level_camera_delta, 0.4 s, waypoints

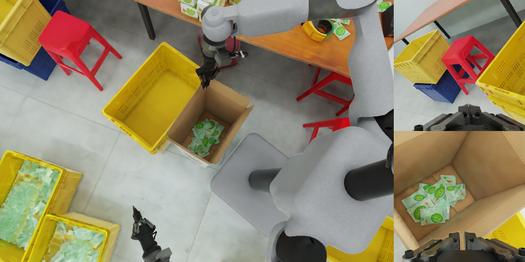R 29 903 354, -12 94 -33, -89 -25 -39, 5. L -248 950 -122, -49 36 79, 76 62 19, 0. Camera 1072, 0 98 19, 100 0 0

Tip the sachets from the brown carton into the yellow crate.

R559486517534457509550 L462542511495513523500
